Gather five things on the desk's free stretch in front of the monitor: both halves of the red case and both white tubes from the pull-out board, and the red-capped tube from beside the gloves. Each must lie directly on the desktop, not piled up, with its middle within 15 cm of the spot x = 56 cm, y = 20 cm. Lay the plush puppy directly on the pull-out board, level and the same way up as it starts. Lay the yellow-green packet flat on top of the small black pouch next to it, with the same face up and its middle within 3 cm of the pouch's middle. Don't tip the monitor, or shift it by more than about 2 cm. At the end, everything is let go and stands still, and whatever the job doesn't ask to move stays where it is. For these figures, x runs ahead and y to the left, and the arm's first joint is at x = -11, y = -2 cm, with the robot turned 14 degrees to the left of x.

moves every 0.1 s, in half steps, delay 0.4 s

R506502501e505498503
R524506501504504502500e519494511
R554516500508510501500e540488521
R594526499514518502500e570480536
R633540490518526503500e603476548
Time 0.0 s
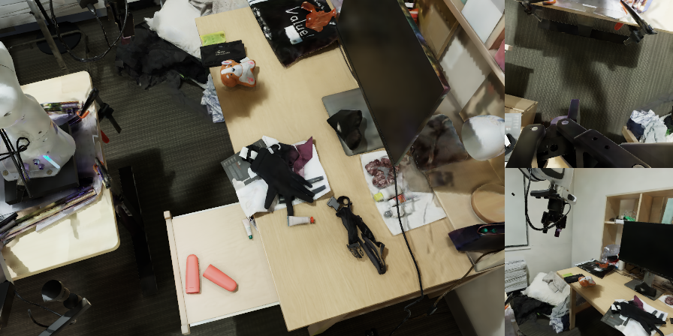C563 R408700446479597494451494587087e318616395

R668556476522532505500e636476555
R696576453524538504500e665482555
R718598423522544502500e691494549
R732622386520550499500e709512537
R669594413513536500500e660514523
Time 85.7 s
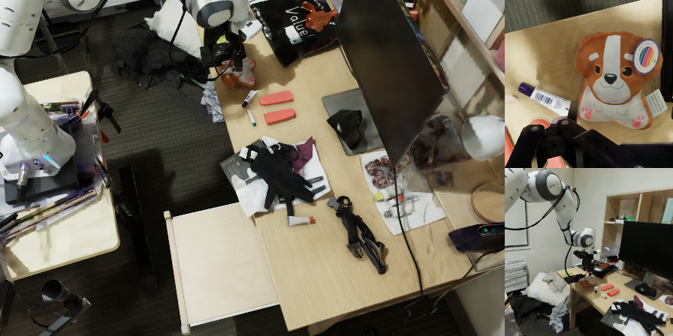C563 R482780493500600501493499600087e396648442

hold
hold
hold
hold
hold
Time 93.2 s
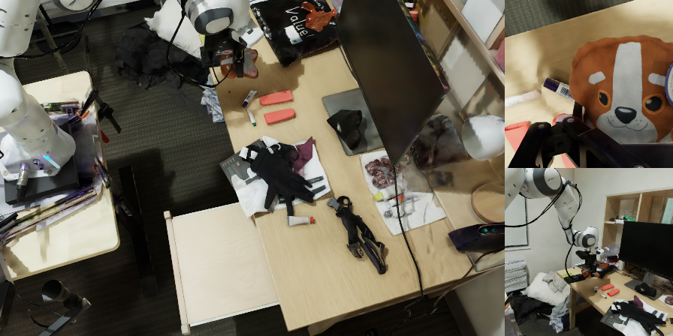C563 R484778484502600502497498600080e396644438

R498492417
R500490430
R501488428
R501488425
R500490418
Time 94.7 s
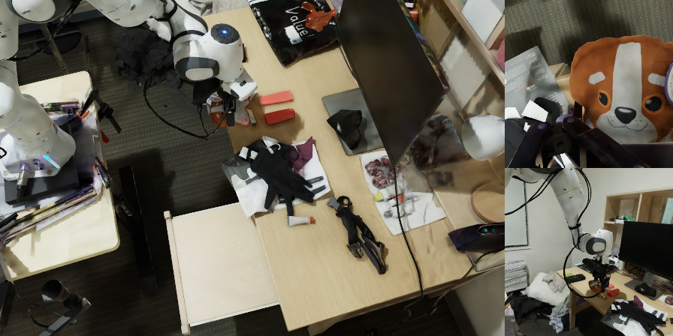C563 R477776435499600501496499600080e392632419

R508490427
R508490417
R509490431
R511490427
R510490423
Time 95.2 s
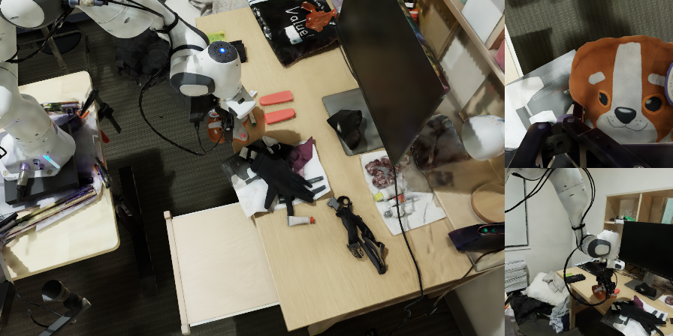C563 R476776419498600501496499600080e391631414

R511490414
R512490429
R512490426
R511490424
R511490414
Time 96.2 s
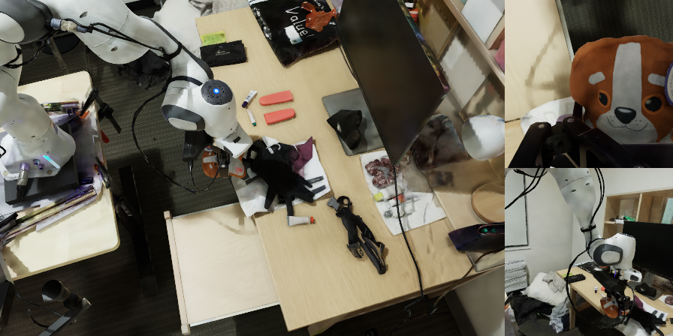C563 R473777389498600501496499600080e391630404

R519492421
R522494418
R523494407499496496490
R524496422
R523500417
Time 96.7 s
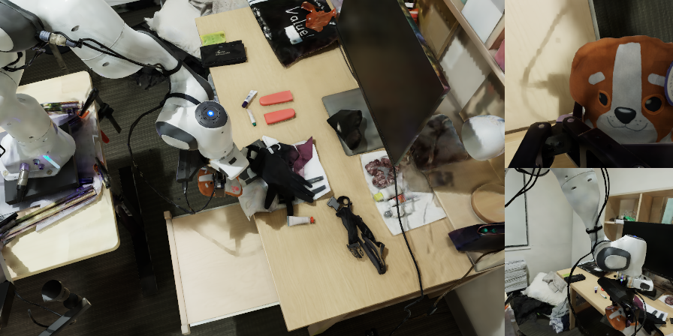C563 R471776375499600501496498600080e391630398

R525504413
R525506403
R524506419
R523514417
R524520414
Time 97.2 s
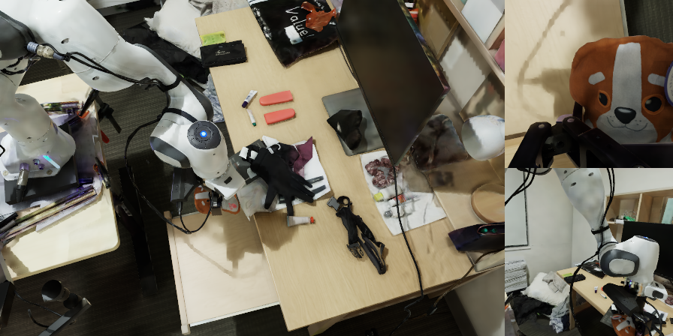C563 R470775361500600501495499600080e391630393

R523526407
R523544407
R523560410
R525564426
R530578442
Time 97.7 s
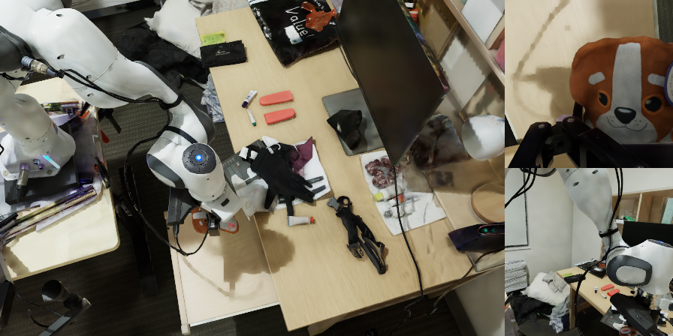C563 R469776346501600501495499600080e392632388

R533590455
R538576467
R537584476
R536590478
R536596481
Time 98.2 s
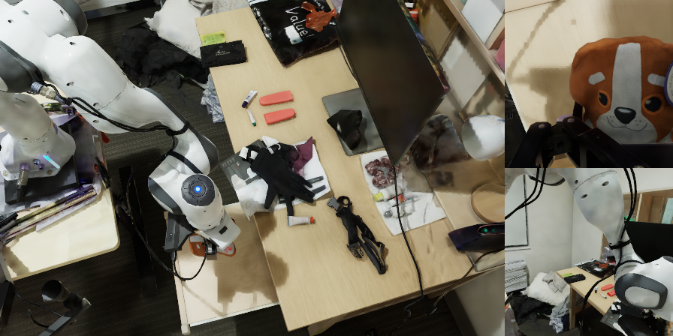C563 R467785333499600502495498600080e397639381

R535598482
R533580484
R533570484
R533558484
R534550485
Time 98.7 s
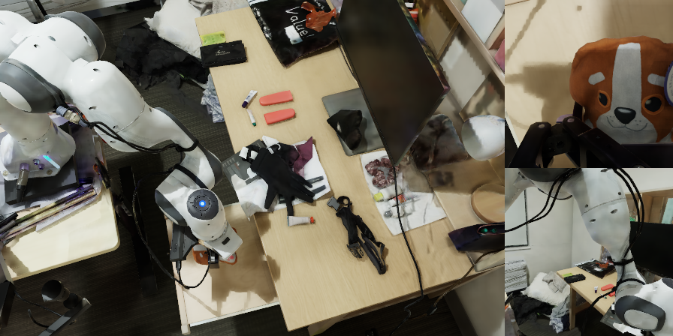C563 R467799332499600502495498600080e403649377

R533540486
R530536486
R530534486
R528534487
R528534487
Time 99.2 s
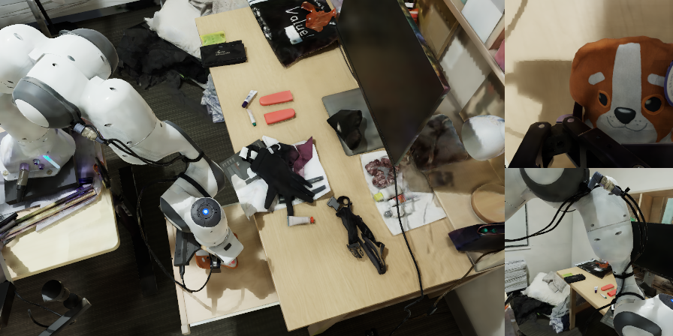C563 R468809331499600501495499600080e407656375

R528530487
R528530487
R527530489
R527526489
R527520489
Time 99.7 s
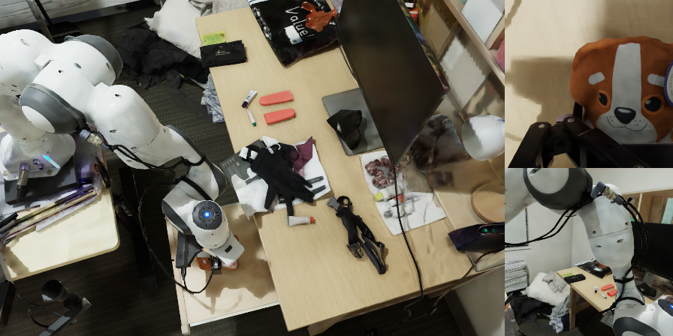C563 R468814331499600501495499600080e409660374

R527516489
R527514489
R525514490
R525514490
R521514491
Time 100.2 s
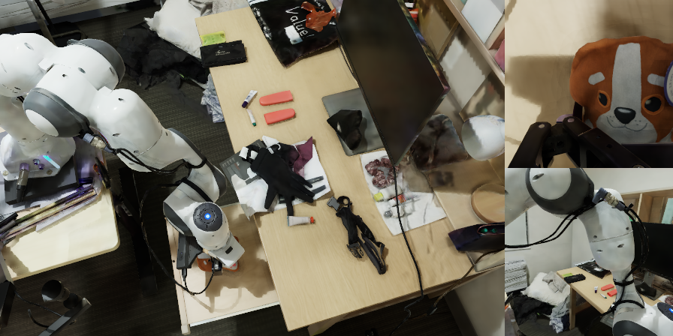C563 R468816331499600501495499600080e409662374

R515510493
R509506495
R504502499
hold
hold
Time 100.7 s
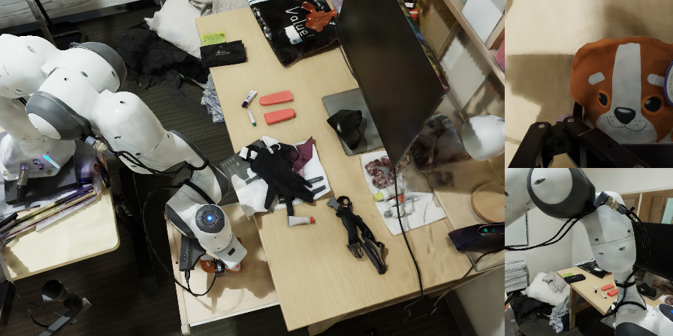C563 R471817330500600501495499600080e410663373

R497498503
R497498503
R497498503
R497498503
R497498503
R497498503
R497498503
R497498503500500503514
R497496503500500503507
R497496503500500503507
R497496503
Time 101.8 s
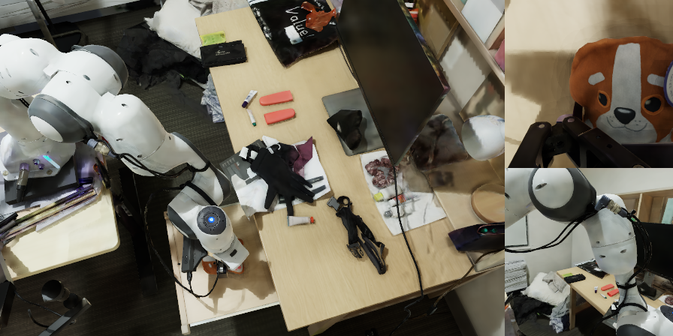C563 R472818329501600501494499600080e410665372

R497464503
R496432501
R496386501
R493350501
R502334509498500501500
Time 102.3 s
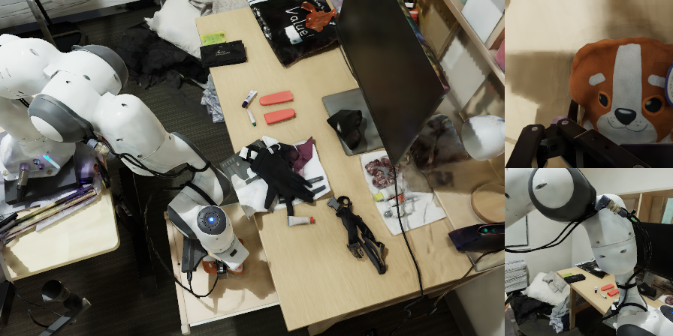C563 R472818330501600501494499600087e410664373

R512330518
R531374529498500501460
R549420535497502500460
R561458538496504501460
R547486524494504502470
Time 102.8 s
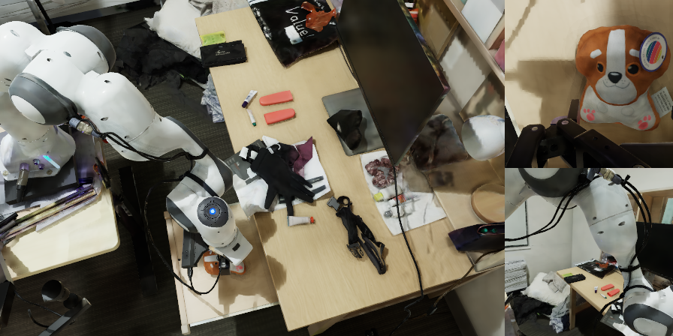C563 R475799329502600502494498600087e406653376

R558500518494504502479
R570506513494504499489
R584512512494504499500
R572514506496504501500
R578516511496504501500
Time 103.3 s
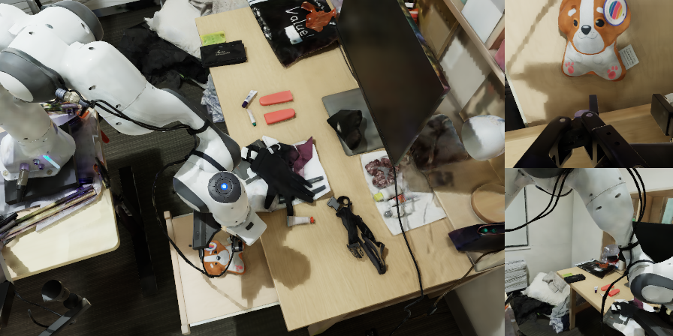C563 R485784337504600502492498600050e403646382

R585516514494504499500
R596516518494504499500
R580516513494504499500
R582516513494504499500
R585518514494504499500
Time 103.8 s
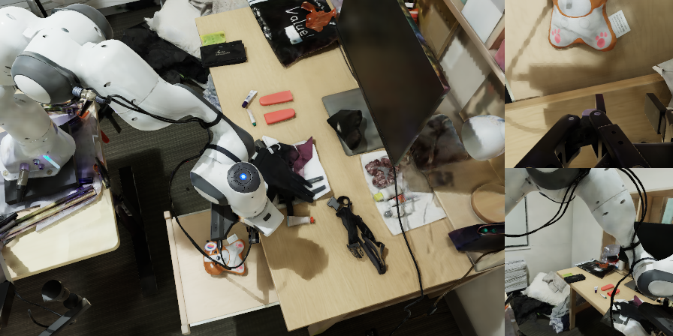C563 R497784342506600502492498600043e407650384

R595516516494504499500
R578516511494504499500
R577516510494504499500
R570516508494504499500
R568514505494504499500
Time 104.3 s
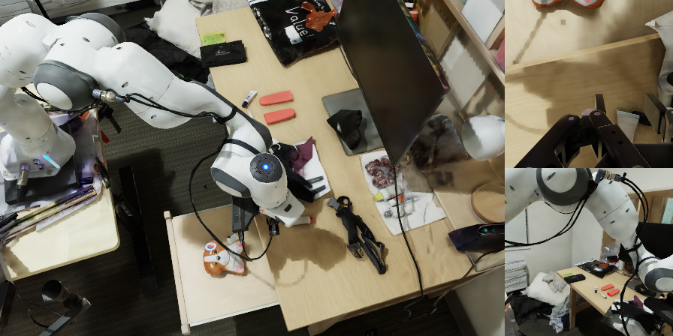C563 R509785348508600502492499600043e411657386

R562514504494504499500
R551514500494504499500
R544514498494504499500
R536512497493504501500
R532512495494504502500
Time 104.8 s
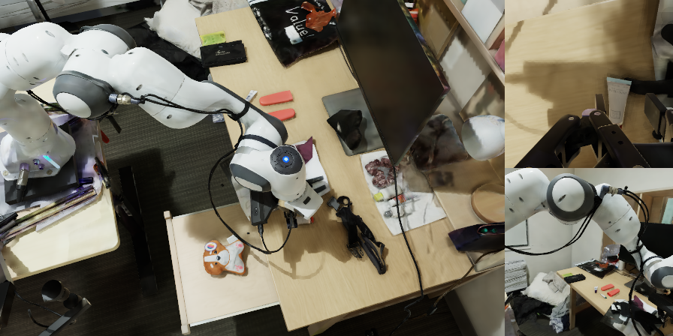C563 R523786353509600501492499600043e416667388

R530510496494506502500
R529510495496506501500
R526510494494506499500
R522510492494504499500
R517510492494504502500
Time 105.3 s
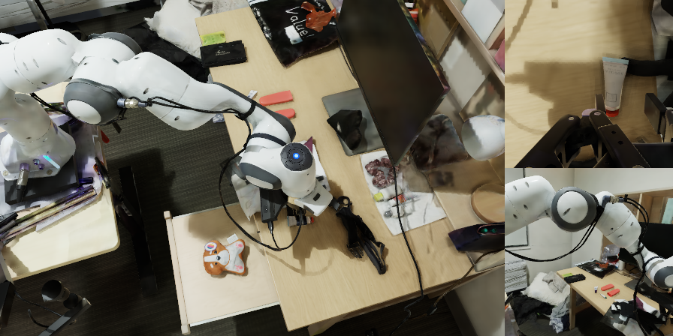C563 R529787355510599501491500600043e418673388

R511508491494504502500
R508508491494504502500
R507508489494506502500
R505508491494506502500
R504506492496504501500
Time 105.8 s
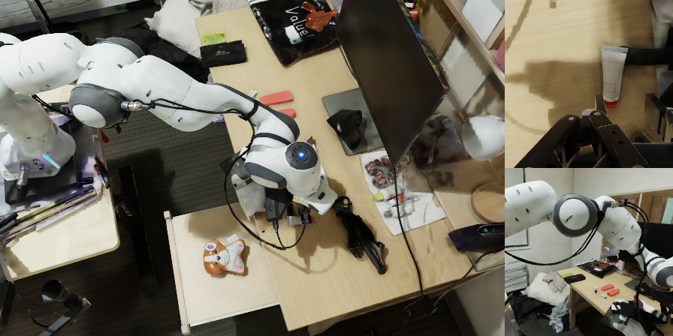C563 R532787356511599501491500600043e419676388

R503504495
R502502496
hold
hold
hold
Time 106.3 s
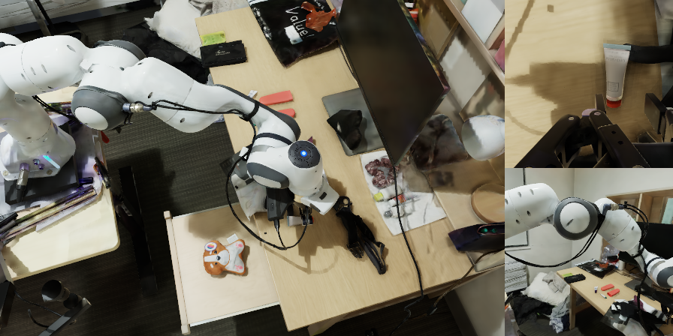C563 R533788355510599499493502600043e419678388

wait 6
R497520500
R496536498
R497538497
R502542496
R507538497
R512532496
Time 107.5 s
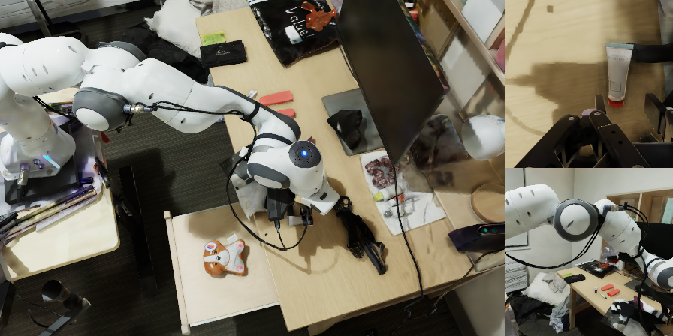C563 R533789354510599498494503600043e419679388

R513524494
R516520495
R516520495
R516522495
R515520496
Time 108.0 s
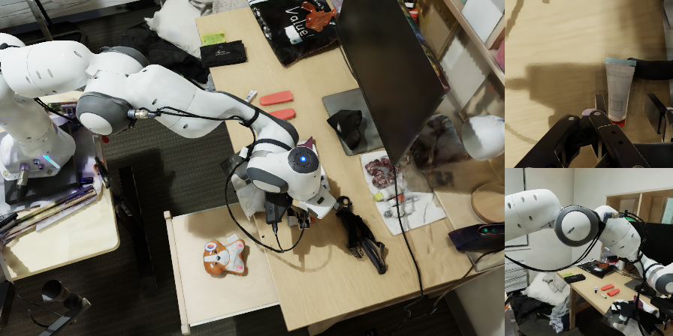C563 R531795355508600498493502600043e420683388

R515518496
R515518496
R515514496
R515510496
R515506496
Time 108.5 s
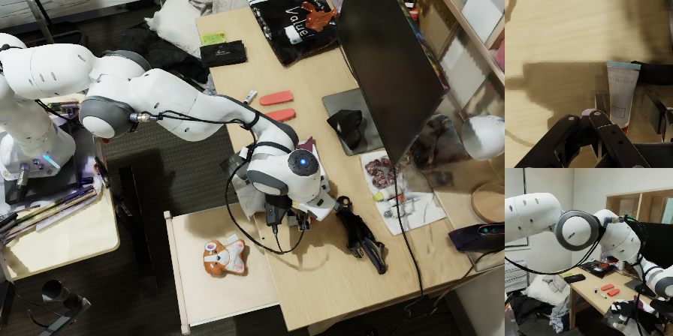C563 R531798354508600498493502600043e420686388

R513504497
R512504498
R507504502
R505502503
R503500503
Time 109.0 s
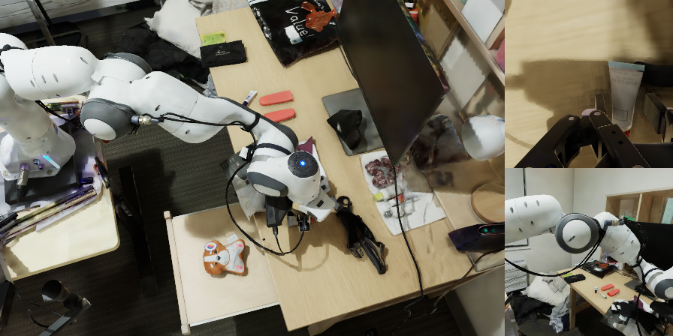C563 R532800354509600498493503600043e420687387

hold
hold
hold
hold
R498500501501498502462
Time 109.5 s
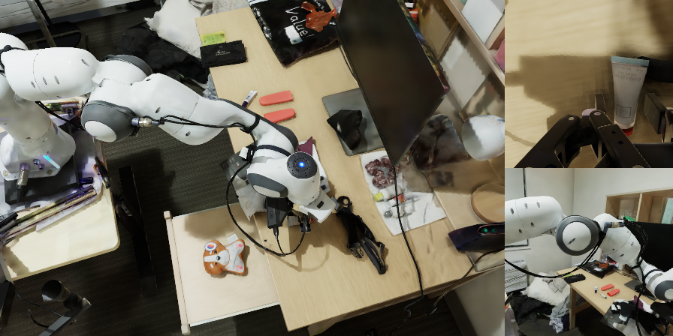C563 R533800354510599498493503600043e420689387

R498500501501498502462
R498500501501498502465
R497500500501498502475
R496500501501498502483
R496500501501498502484
R497500503501498502484
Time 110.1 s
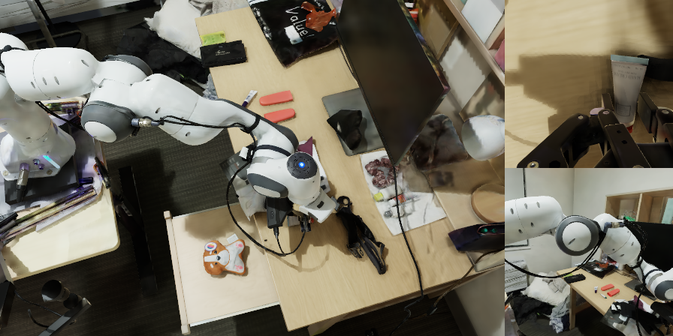C563 R533800354511599498494503600027e420689387

hold
hold
hold
hold
hold
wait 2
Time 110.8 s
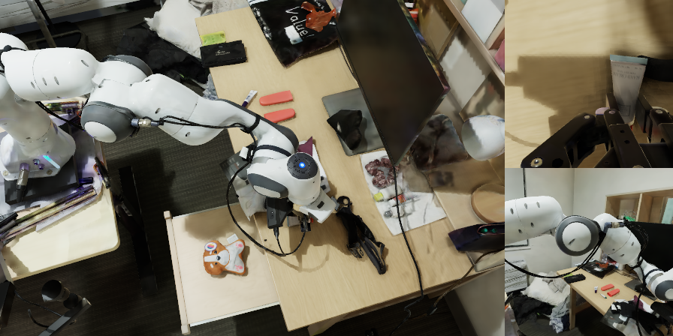C563 R533800354510599499493502600022e420688387

hold
R500468500
R500434500
R494390512
R486354524498498501490
R466366548500496503490
R448392570498492504490
R434422584497492505490
R437454569497494505490
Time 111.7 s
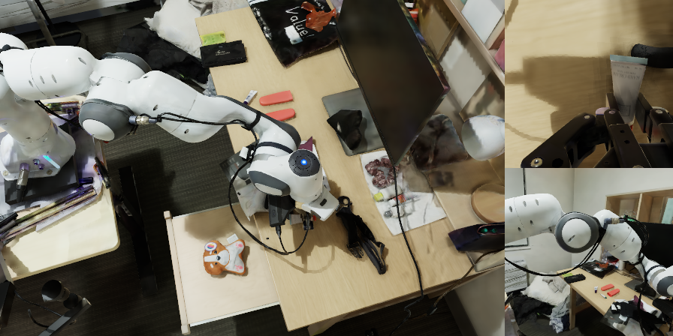C563 R535793354512599499493502600022e420685387

R436472567495494504490
R436484567496494501490
R434488574494492499490
R442488562494494499490
R442484565494492499490
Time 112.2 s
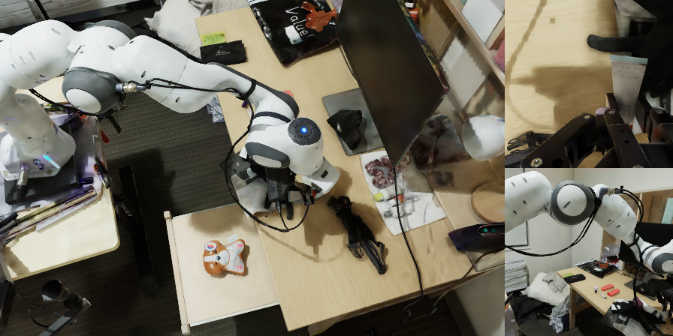C563 R532777366510599501488500599022e417667393

R441482568493492498490
R441482573493492498490
R448482560493494498490
R445482562493496498490
R445482565493496498490
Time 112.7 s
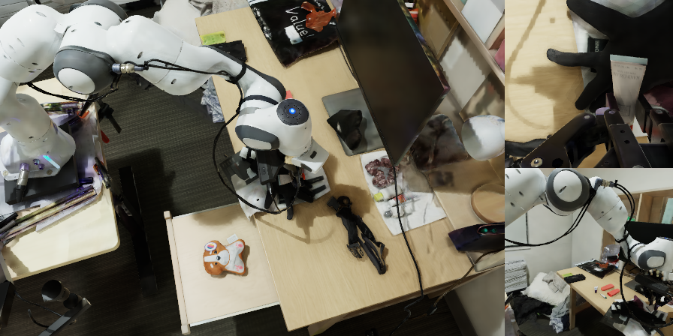C563 R525777380509600502483499598022e414658399

R442482572493496498490
R450482559495498497490
R449482561493498495490
R448482563493498495490
R444484571493496495490
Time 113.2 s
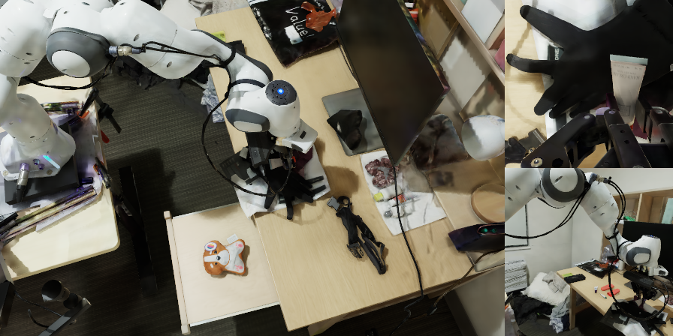C563 R518777394509600503476499597022e411652404

R451482560495498497490
R450482563495498497490
R450482563495498497490
R448482570493496495490
R455484556493498495490
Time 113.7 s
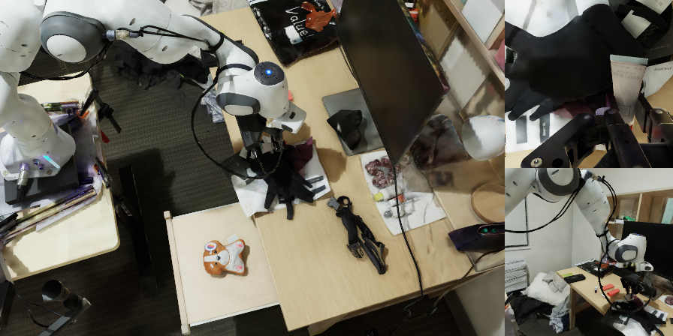C563 R512778409509600503471499596022e407647409

R454484560493498495490
R453482563495498494490
R450482571496496495490
R455482556496498495490
R455482559496498495490
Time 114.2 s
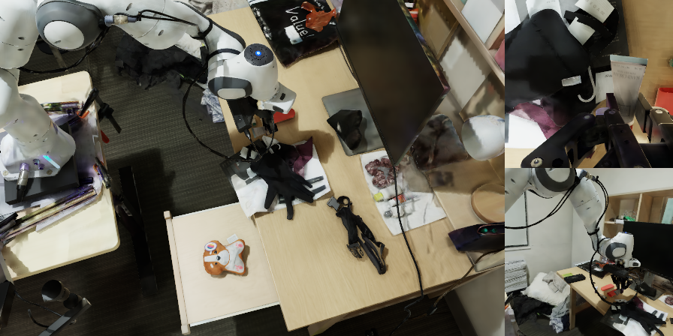C563 R506778423508600503465500594022e404644414

R456482561495498494490
R453484569495496494490
R458484557495498494490
R458484559495498494490
R456484561495498494490
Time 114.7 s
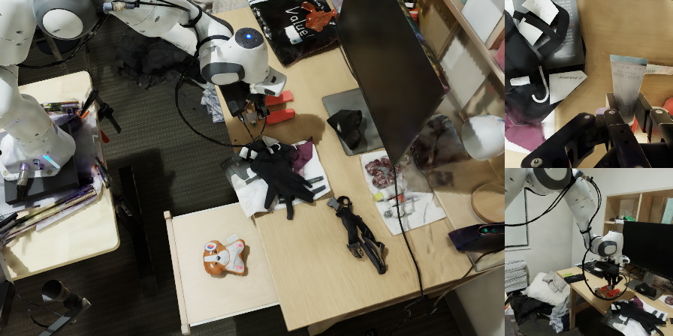C563 R499778437507600504461499592022e402642419

R454484570498496494490
R460484555498498494490
R460488558498498494490
R458490559497498493490
R455494569497496493490
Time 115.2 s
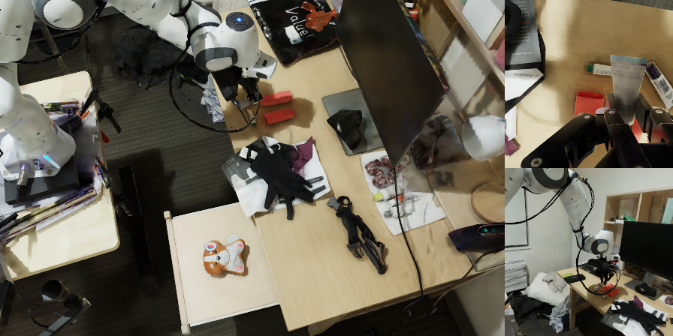C563 R493778451507600504456500590022e399640424

R465492549497498493490
R466506548498498494490
R468520546498498494490
R473526543498500494490e492510532
R479548540497500493490
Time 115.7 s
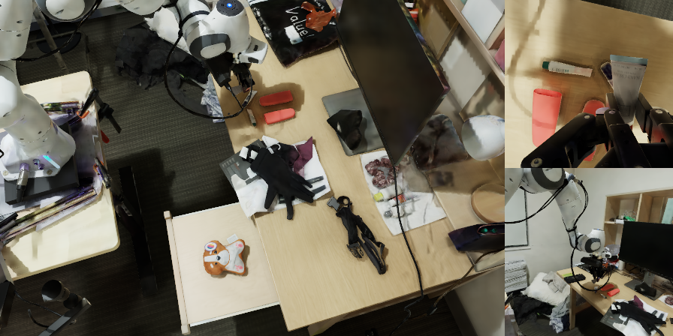C563 R487778463507600504452500588022e397640428

R484562534497502493490
R492556522497504493490
R500554510498504494490
R510546502498504494490
R514538502499504493490
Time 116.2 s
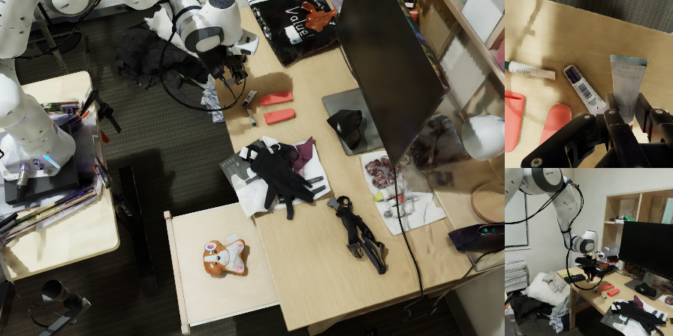C563 R480783475507600504448500585022e396642434

R514528502499506493490
R514524502499506493490
R513520503499506493490
R511518501499506493490
R511518501499506493490
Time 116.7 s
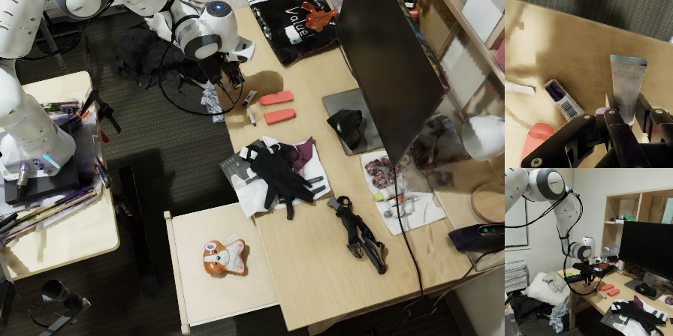C563 R478793477507600504447500585022e399647437

R511512501498506494490
R511514501498506494490
R511514501499506493490
R508510501499504493490
R508506501499504493490
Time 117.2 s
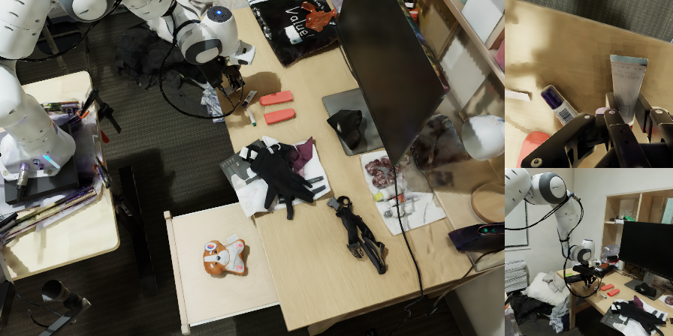C563 R478797477507600504447501585022e400651438

R508502501498504494490
R510498502498504494490
R510496502498504494490
R508498501498504494490
R507498499499504496490
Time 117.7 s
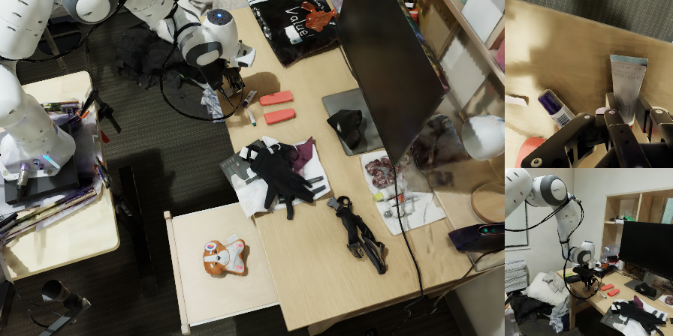C563 R478800477507600504447501585022e401652439

R503500497
R502500496
R502500496
hold
hold
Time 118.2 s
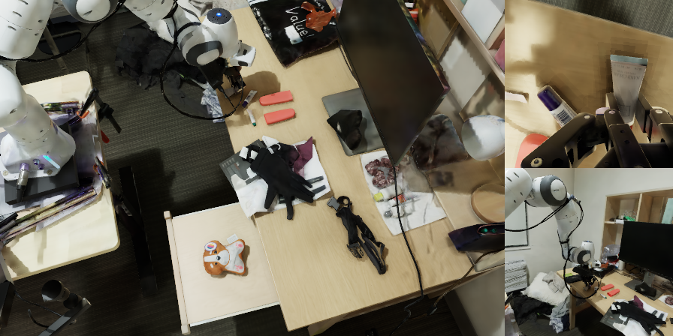C563 R479799478509600503448502585022e401652439

hold
hold
R497498500500500500518
R497498500500500500518
R495468507500500500518
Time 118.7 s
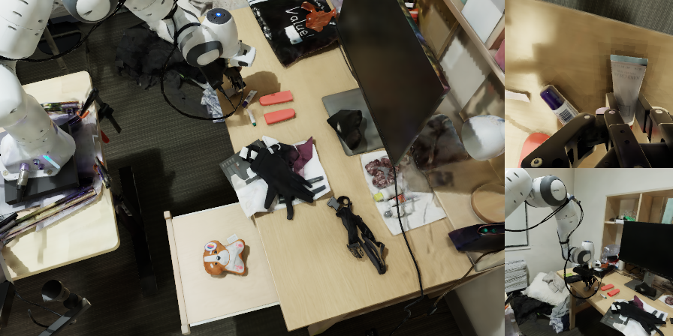C563 R480800477510599503449502586022e401653440

R493440511500502500510
R482428535498504501535
R469426553498508504533
R456432566498510507531
R452454574498510507521
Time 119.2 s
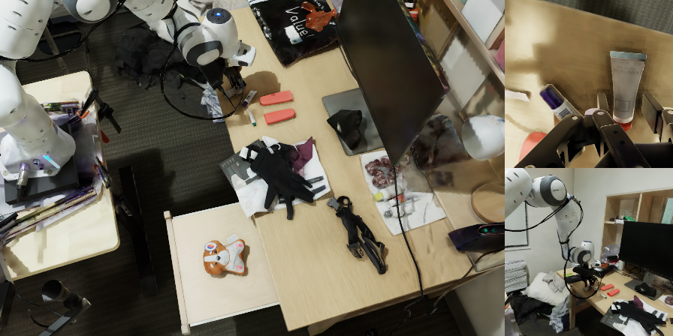C563 R480799478510599503449502586039e400652440

R453472576496510508513
R457486578496512508500
R471492554498510507500
R475496556498510507500
R476502563498510507500
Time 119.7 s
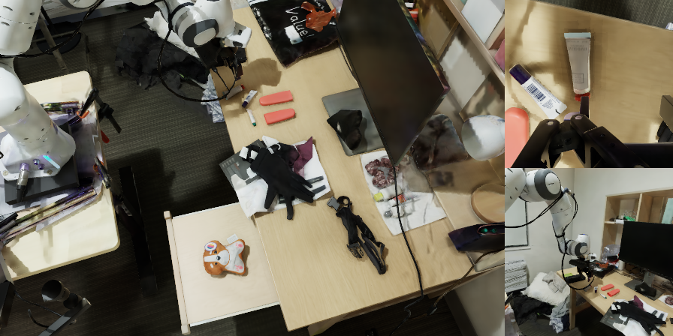C563 R476789490510599503453502588072e395647443

R473504575498512510500
R480506562498510507500
R478508569498510507500
R476508573499510508500
R472508584499512508500
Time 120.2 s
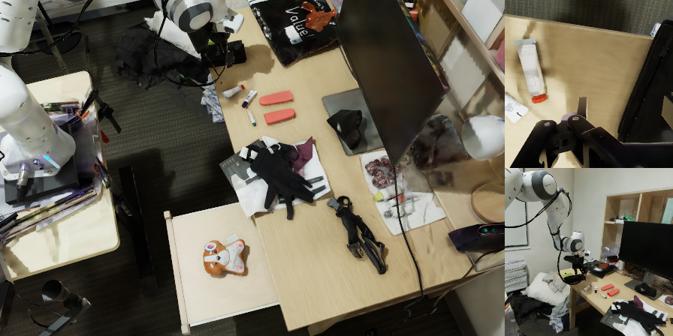C563 R469787503508600502458501591074e391648448

R480506565499510508500
R477506570499510508500
R475508574499512508500
R472508584500514510500
R478506569502510509500
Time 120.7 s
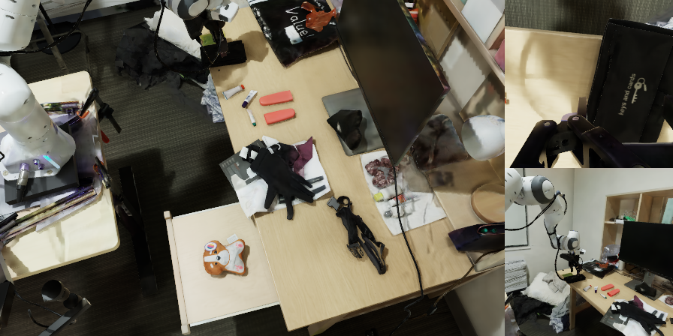C563 R464788516506600501463501593074e389651454

R479508566501510507500
R481508559499508508500
R480506555499508508500
R482506551500508510500
R485504543502508509500
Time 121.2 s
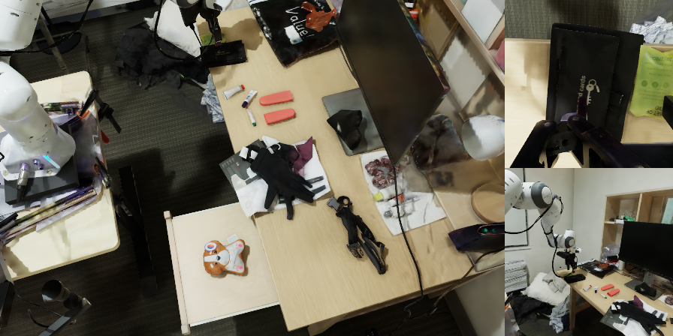C563 R459788529505600501468501595074e387656459

R488504536501506507500
R488504530501506507500
R487504528499504508500
R486504527499504508500
R487504526499504508500
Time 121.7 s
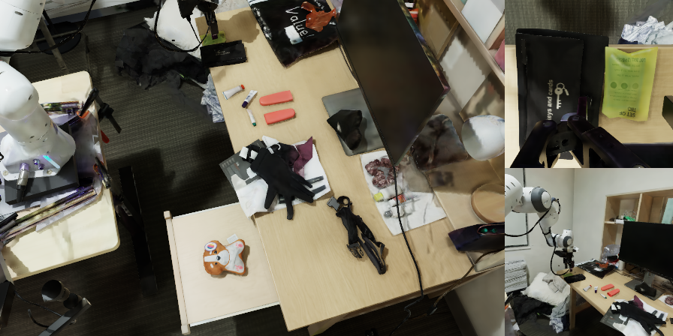C563 R456789537504600501472500596074e386660462

R487504526502504509500
R488502520502504509500
R490502513501504507500
R490502510501502507500
R491502508501502507500
